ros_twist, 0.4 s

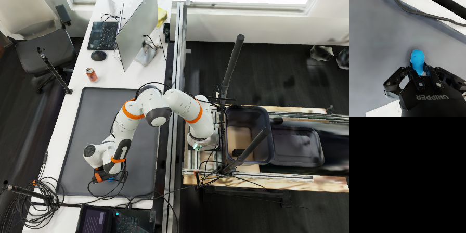R -555 -284 14, 7 -14 -99, -91 -41 0, 36. Camera -118 -581 1463, -3 46 -89, 100 6 0

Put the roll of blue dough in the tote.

twist: {linear: {x: 0.001, y: 0.003, z: 0.052}, angular: {x: 0.00, y: -0.01, z: 0.00}}
gripper: {position: 0.000}
